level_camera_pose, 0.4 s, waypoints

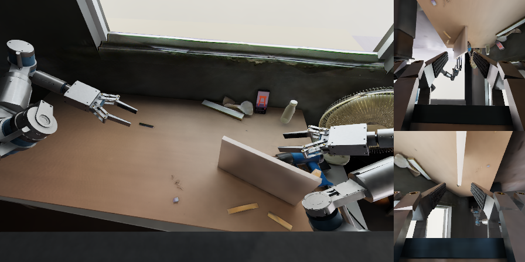R 298 523 384, -68 61 40, -51 1 -86, 57. L -250 505 491, 87 47 -13, 15 -1 99, 58. Base. Camera 1069, -1 77 64, 100 1 0
R575631346432561540449501414057 L437626373587547487515499599058 B500500500

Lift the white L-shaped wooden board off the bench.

R574645347432561541449501414057 L437640372587547487515500599057
